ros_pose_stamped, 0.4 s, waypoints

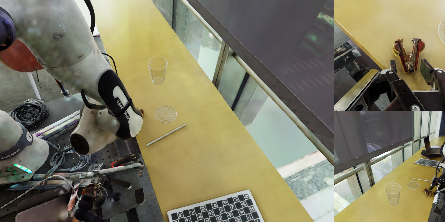R 398 70 27, 51 59 -63, 75 -66 -1, 43. Camera 356 -457 756, 21 56 -80, 94 -35 0
pose: {position: {x: 0.3984, y: 0.0701, z: 0.0270}, orientation: {x: -0.824, y: -0.367, z: -0.392, w: 0.183}}
gripper: {position: 0.0426}

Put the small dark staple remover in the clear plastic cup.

pose: {position: {x: 0.4016, y: 0.0676, z: 0.0171}, orientation: {x: -0.822, y: -0.372, z: -0.392, w: 0.180}}
gripper: {position: 0.0000}
